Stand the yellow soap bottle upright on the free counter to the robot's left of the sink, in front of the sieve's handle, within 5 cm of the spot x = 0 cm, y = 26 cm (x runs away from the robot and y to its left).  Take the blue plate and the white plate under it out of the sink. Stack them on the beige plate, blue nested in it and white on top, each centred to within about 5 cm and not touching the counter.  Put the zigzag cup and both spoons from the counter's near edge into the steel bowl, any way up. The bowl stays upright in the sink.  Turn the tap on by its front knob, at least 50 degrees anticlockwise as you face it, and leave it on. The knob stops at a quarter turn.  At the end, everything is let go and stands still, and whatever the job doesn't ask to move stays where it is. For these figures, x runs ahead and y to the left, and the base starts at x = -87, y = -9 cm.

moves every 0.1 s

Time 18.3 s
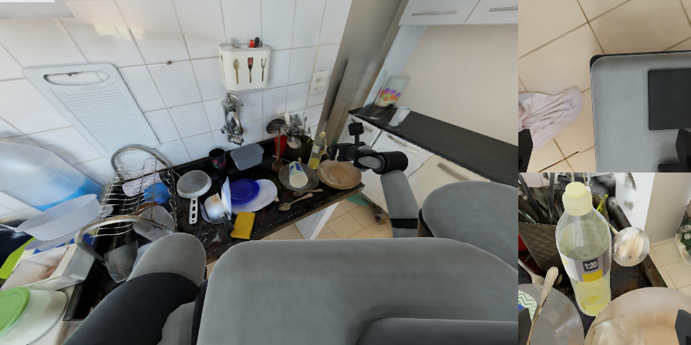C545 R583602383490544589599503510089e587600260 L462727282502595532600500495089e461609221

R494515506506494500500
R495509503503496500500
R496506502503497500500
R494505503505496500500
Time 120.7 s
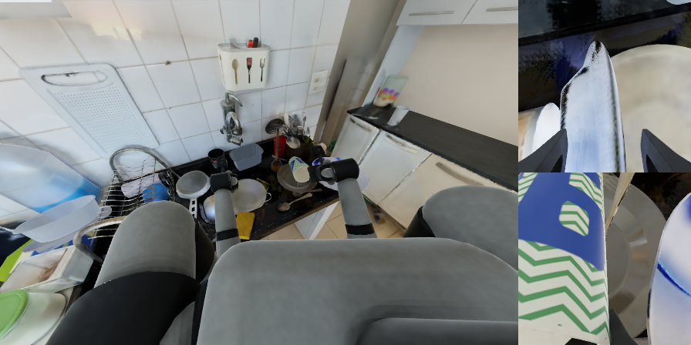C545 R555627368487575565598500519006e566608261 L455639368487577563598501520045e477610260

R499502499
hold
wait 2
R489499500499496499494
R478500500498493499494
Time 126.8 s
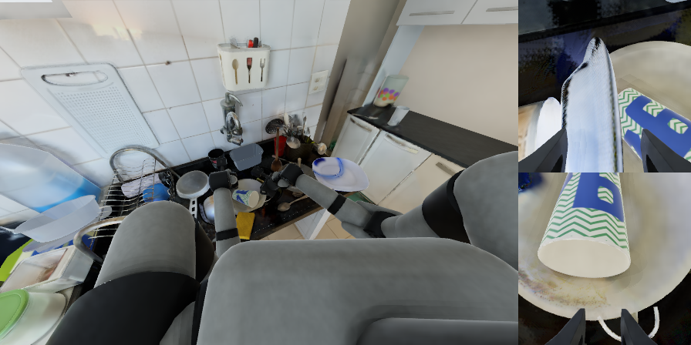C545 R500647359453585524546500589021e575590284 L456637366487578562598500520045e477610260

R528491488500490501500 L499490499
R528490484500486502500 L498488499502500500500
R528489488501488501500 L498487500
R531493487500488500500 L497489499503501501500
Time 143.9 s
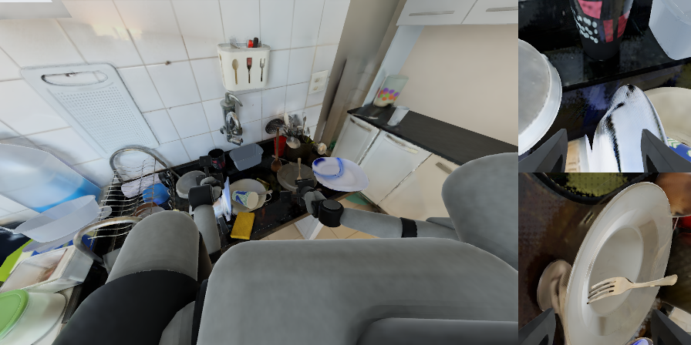C545 R540637355490563577492422562059e604576268 L445623363488557581599499515045e470612247

R502505502504512500500
R503506503505514500500
R500506502504511501500
R500506503502507501500
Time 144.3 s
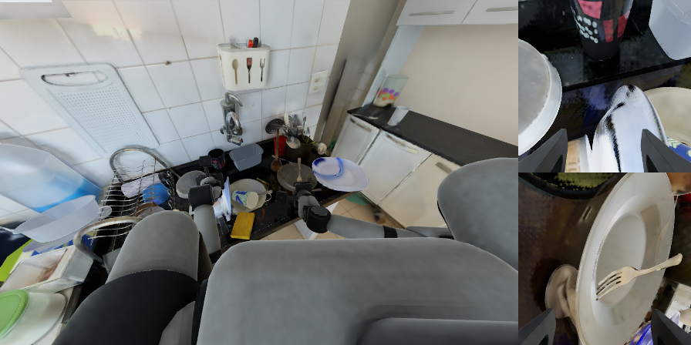C545 R540640355501559581502419559059e598584267 L445623363488557581599499515045e470612247

R504504507502506500500
R506502509502504499500
R504503508
R504503508
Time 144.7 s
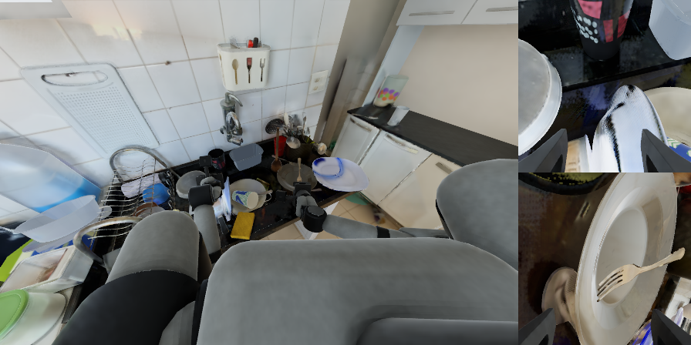C545 R541641358505558582504418557059e596586268 L445623363488557581599499515045e470612247

R504503508
R502502506
R502501506
R503501505
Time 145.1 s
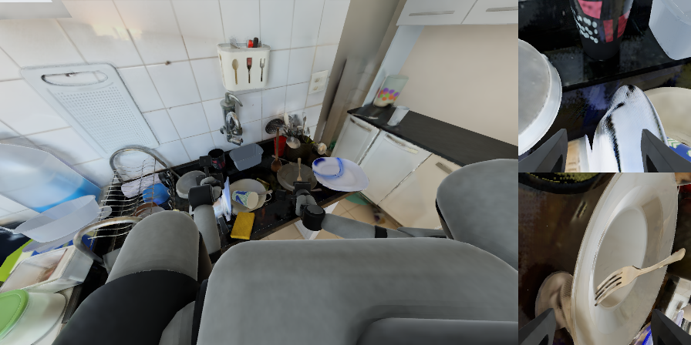C545 R541642359505557582503418557059e595587268 L445623363488557581599499515045e470612247

R503501505
R503501506
R503502506
R503501505
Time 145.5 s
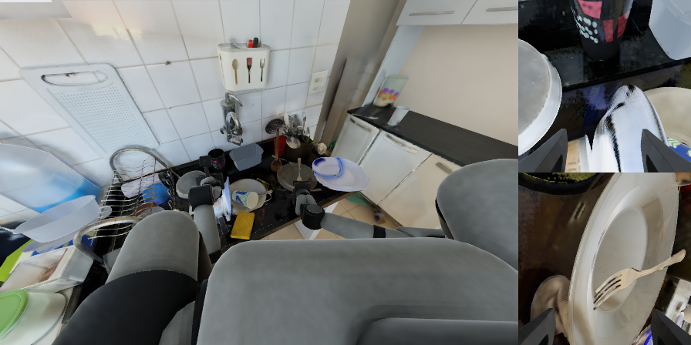C545 R541643360505557582503418557059e595587268 L445623363488557581599499515045e470612247

R503501505
R503502505
R503502505
R503502505
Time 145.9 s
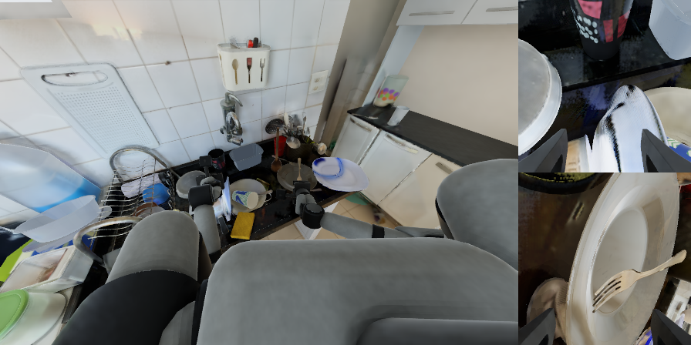C545 R541643361505557582503418557059e594587269 L445623363488557581599499515045e470612247

R503502505
R503501505
R502501504
R502502505
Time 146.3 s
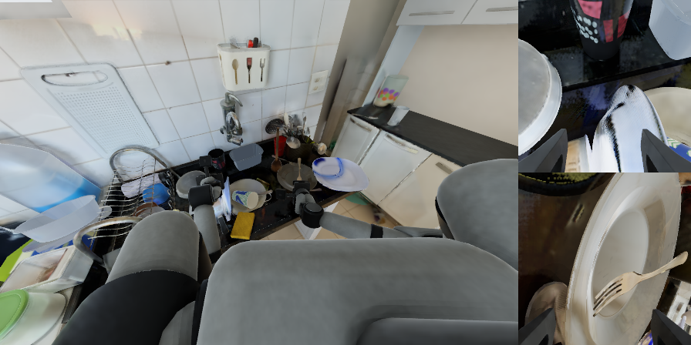C545 R541644362505557582503418557059e594588269 L445623363488557581599499515045e470612247

R503502506
R504502505
R504502504
R503502503
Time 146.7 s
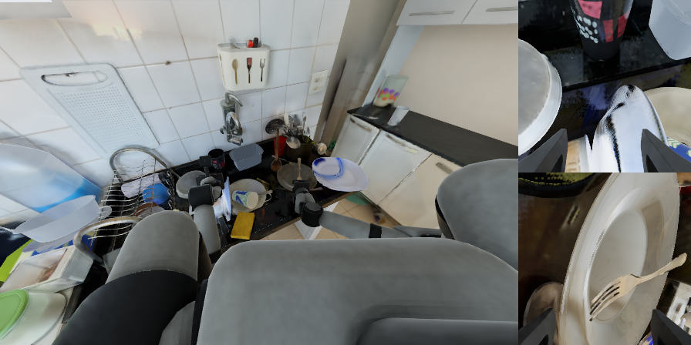C545 R541644363505556582503417556059e593588269 L445623363488557581599499515045e470612247

R503502502
R503502502
R504502502
R504502501
R503502500
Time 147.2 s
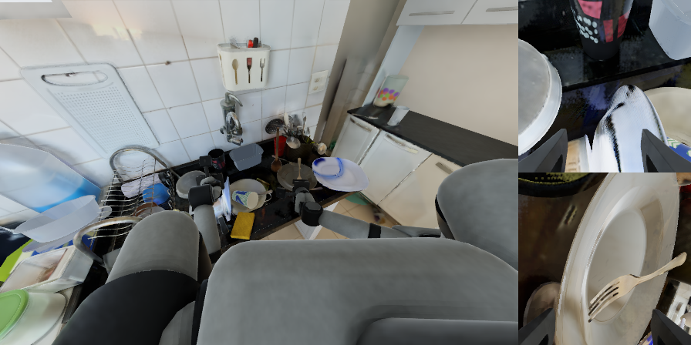C545 R542644364505556582504417556059e593588269 L445623363488557581599499515045e470612247

R503502500
R500500500
R500500500
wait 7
R500500498498500500500
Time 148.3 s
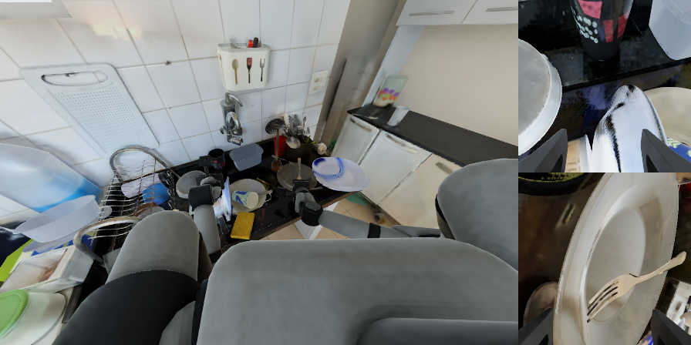C545 R542644364505556582504417556059e593588270 L445623363488557581599499515045e470612247

R499501496496500500500
R496501491492499501500
R494501486488498502500
R493502481487496501500
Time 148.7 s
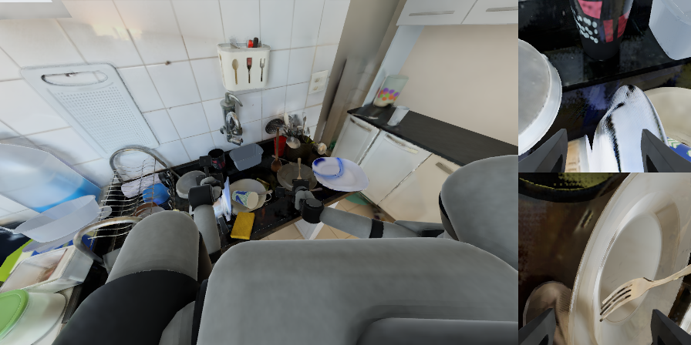C545 R540645361503566575504425566059e595585271 L445623363488557581599499515045e470612247

R494502481488495500500
R492502480489493500500
R490502479490492500500
R487502480491493500500
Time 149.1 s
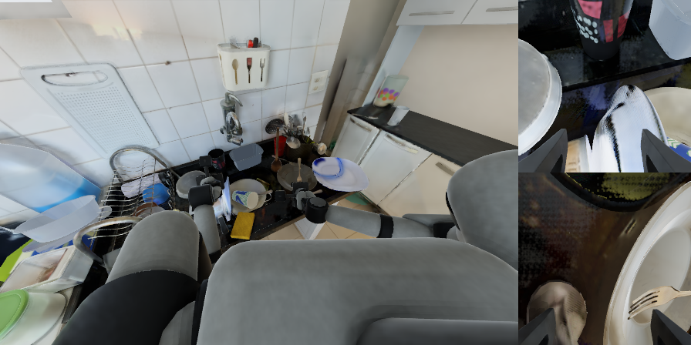C545 R538646354498576564497436576059e598580273 L445623363488557581599499515045e470612247

R483501481492493500500
R480500484494493501500
R478500485494493501500
R481494489492493500500
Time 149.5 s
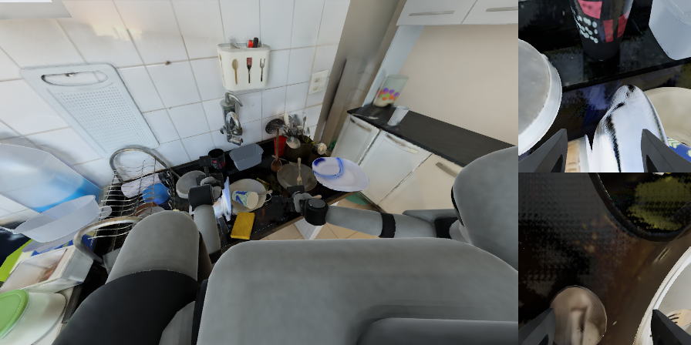C545 R533648348494583555490444583059e599576275 L445623363488557581599499515045e470612247

R484487494491492500500
R492484498490492503496
R498481504490492505500
R508487505489493507491
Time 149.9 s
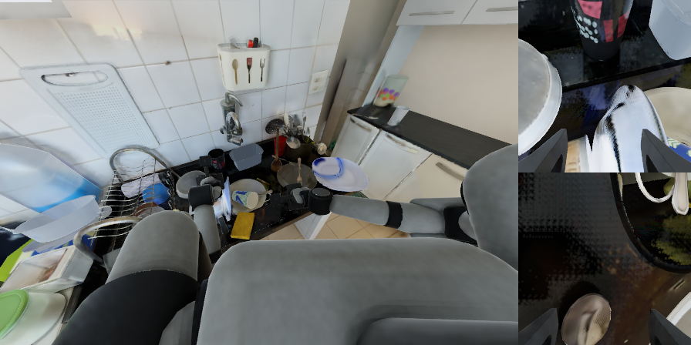C545 R529645345484591537483460590054e601571278 L445623363488557581599499515045e470612247

R509491504488493509493
R509495499487493509490
R508496498487493509493
R511497500487494509490e507496495
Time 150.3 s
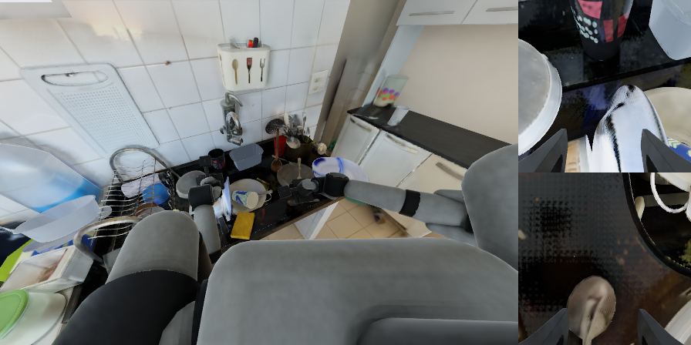C545 R533643345468593516478476594041e606566276 L445623363488557581599499515045e470612247

R511497501487494509493e504499497
R508499498488494509490
R506502495488495508493
R504500498491496506500
